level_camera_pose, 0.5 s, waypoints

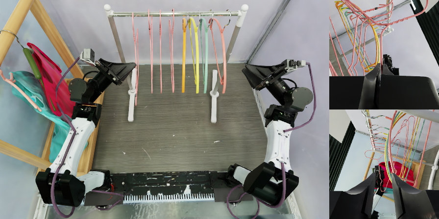R 306 510 431, -59 -22 78, 6 95 31, 31. L -114 497 436, 66 -29 69, 5 -90 -43, 3. Camera 947, 1 89 46, 100 -1 0
R576628358441478578506595531031 L471624359566471569505410457003

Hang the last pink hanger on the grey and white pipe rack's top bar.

R576628358441478578506595531032 L470622359568459561498416446000
